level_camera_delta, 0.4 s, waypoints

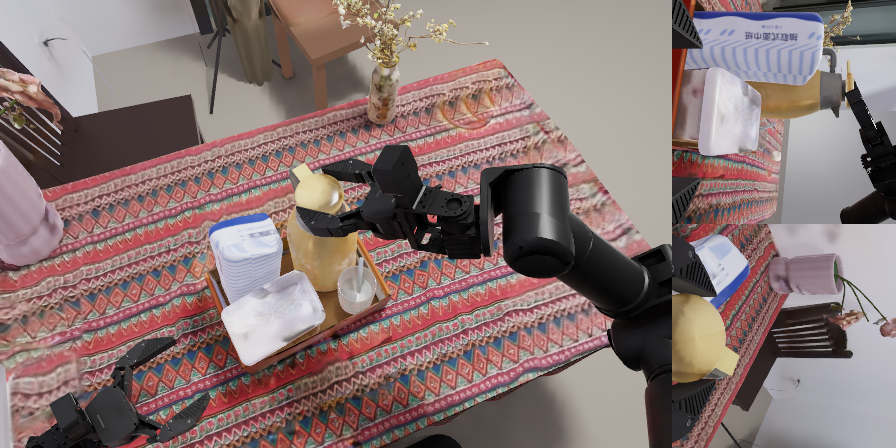R -36 626 366, -79 45 42, 47 -1 88, 78. L -230 787 129, 77 18 62, 63 -1 -78, 107. Camera 925, 0 90 44, 100 0 0

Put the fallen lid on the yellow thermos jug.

R500501500500500500520 L500500500500500500501
